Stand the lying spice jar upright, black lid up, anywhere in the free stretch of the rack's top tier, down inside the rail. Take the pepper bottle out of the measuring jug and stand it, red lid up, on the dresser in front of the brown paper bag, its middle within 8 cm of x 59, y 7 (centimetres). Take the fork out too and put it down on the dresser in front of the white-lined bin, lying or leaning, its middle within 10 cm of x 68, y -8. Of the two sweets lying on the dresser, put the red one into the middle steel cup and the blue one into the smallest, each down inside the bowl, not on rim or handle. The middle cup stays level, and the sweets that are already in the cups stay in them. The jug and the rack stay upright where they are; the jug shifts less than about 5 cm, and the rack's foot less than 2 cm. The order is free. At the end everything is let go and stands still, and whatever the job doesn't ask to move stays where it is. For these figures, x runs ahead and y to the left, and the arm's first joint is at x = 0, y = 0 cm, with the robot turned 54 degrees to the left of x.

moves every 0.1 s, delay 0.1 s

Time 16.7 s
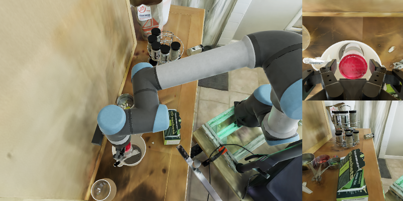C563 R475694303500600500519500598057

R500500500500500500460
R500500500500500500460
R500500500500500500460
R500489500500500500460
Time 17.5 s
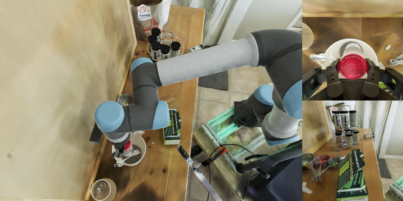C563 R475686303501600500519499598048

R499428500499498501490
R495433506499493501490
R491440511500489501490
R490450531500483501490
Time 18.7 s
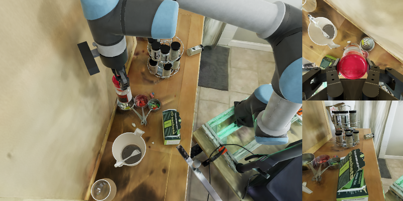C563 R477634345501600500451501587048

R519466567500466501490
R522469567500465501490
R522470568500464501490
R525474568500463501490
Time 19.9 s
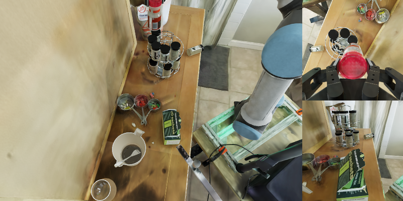C563 R506617419500600499406500466048

R531521563501464500490
R531530559501464501490
R530535556501465501490
R529543552500466501490
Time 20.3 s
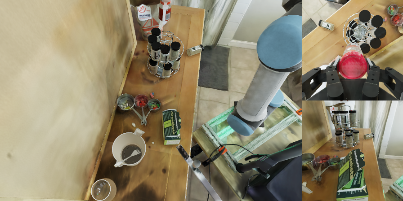C563 R518627441500600500432500427048

R528546549500467500490
R526552543500468500490
R525555540501469500490
R522561536501471501490
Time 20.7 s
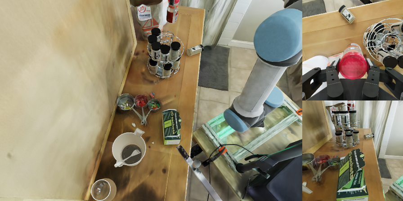C563 R528645458500600500468500405048

R521564533500472500490
R518567528500475500490
R517568525500477500490
R514564519500481500490
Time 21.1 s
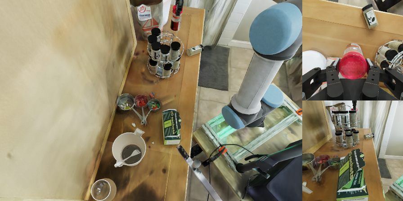C563 R535669469500600500502500400048

R512559515500484500490
R508545509500490500490
R505535505500494500490
R502523502
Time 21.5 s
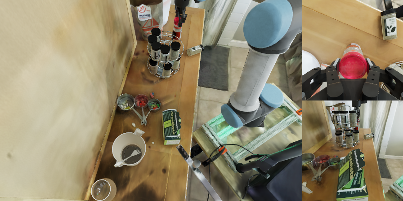C563 R539689474500600500521500402048

R501518501
R501509501
R501504501
R500500500
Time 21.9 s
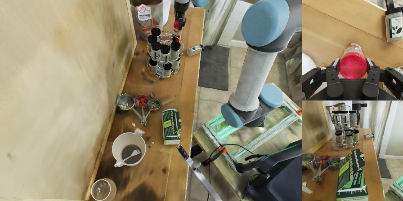C563 R539694474500600500522500402048

R500500500
hold
hold
hold
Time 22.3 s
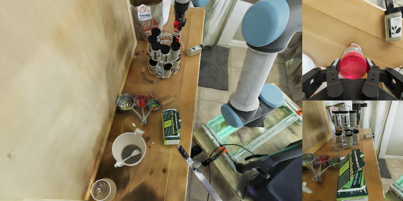C563 R539694474500600499522499402048

hold
R500500500500500500528
R500500500500500500528
R500500500500500500528
R500500500500500500521
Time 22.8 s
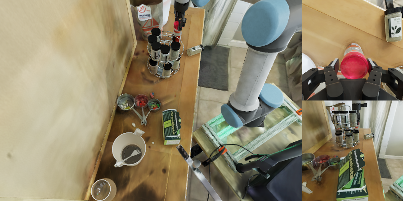C563 R539694474500600499522499402061

R500500500500500500509
hold
hold
R500490500
R500480500
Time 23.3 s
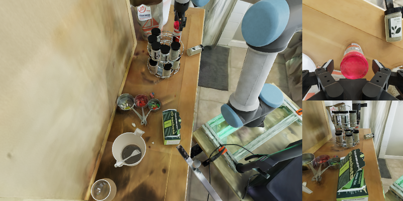C563 R539694474500600499522499402076

R506471497499499504500
R512469493498498507500
R528476483495497515500
R539485474493496521500
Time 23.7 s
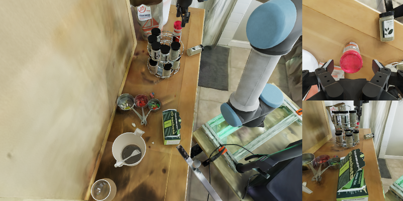C563 R542685472494600497524499403076

R547504468491494528500
R545516468490493531500
R540534470489493532500
R534541473490493531500
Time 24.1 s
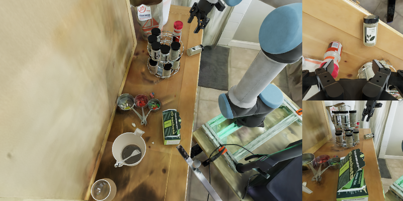C563 R558688460461591485531497405076

R525543478492495525500
R519539482494496519500
R512529488496498511500
R508521491498499506500
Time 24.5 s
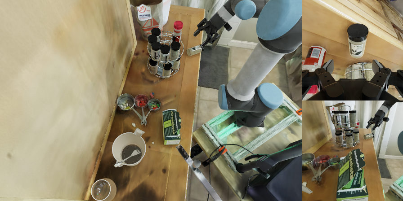C563 R566703452437573474538500408076

R504509496
R502504498
hold
hold
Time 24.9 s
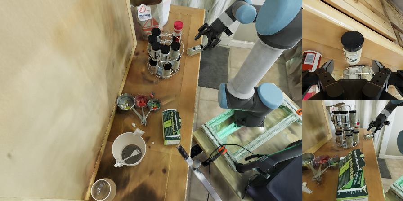C563 R568707450435571473538500408076

hold
R498508500500500500491
R496517499500499500491
R495523499500499500491
R495523498
R496520498
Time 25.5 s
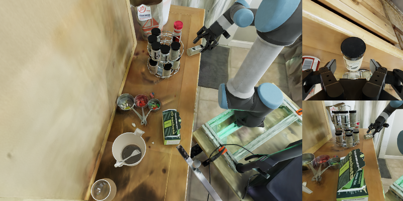C563 R567713450435571472539500408066

R497517498
R498509499
R498503499
R499500499500500500460
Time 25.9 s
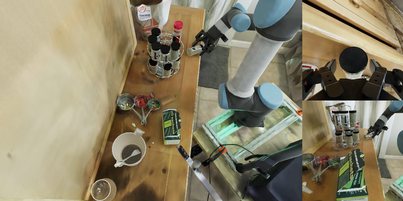C563 R566718450435571472539500408066

R499500499500500500460
R499500500500500500460
R499499500500500500460
R500499500500500500460
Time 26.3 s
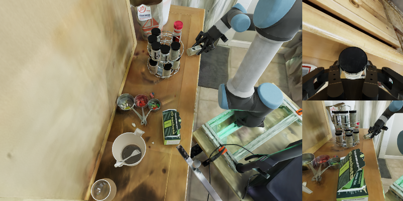C563 R566718449435571472539500408040

R500499500500500500460
R500500500500500500460
hold
R500490500499501500490
R500480500498503499490
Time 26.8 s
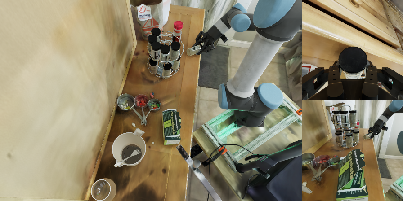C563 R566718449435571472539500408040

R497463499489513492490
R494454499481523486490
R490449497474532480490
R489452496472535479490
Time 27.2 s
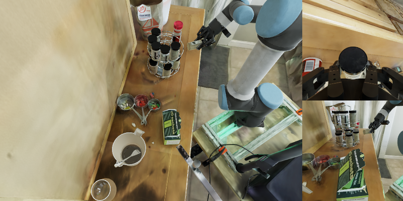C563 R564705449438573472520480404040

R488457495471536478490
R488460495471536478490
R487463495471535478490
R487463494471536478490
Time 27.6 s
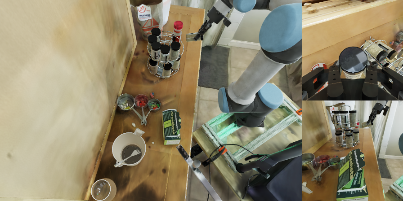C563 R560689447445578470468447421040

R485465494471536478490
R484466493471536478490
R482467492471536479490
R481468491471536479490
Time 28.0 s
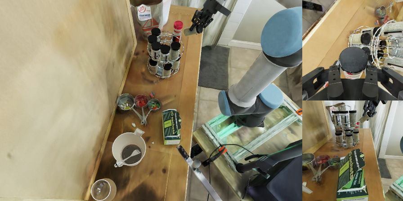C563 R554676445451579464426440469040

R478469489470536478490
R475470488470535478490
R469474485471535478490
R464478483472535479490
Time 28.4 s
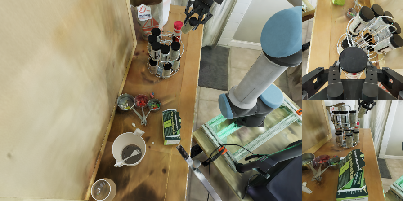C563 R546665441453576455412462528040

R463488482475530482490
R465496482479525486490
R474503486487515491490
R482505490492510494490
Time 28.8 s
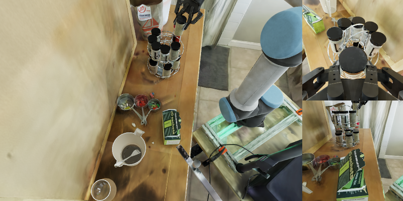C563 R533661435451571450425494565040

R492504496497504497490
R497503498498502499490
hold
hold
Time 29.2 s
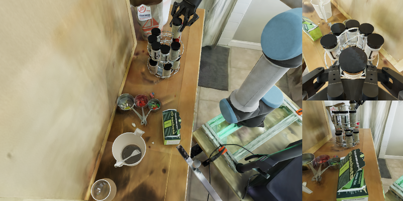C563 R529662433450571450429500570040

hold
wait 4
R497504497
R494507494
R494513494
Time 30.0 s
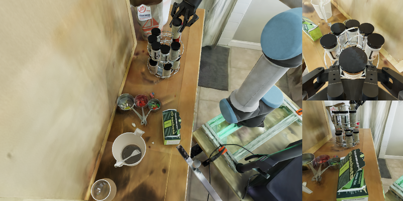C563 R529663432450571449429500570040

R497517496
R499520498
R499521499
R499517499
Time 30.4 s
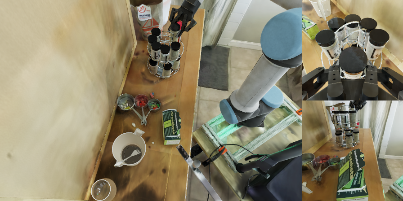C563 R528669431450571449429500570040

R499514499
R499507499
R499504499
R500500499500500500524
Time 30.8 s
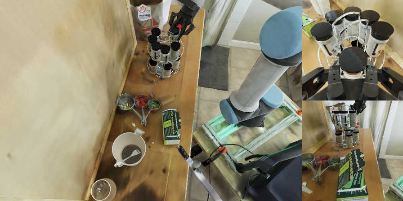C563 R528673431450571449429500570040

R500500499500500500524
R500500499500500499524
R500500499500500500518
R500500500500500500506
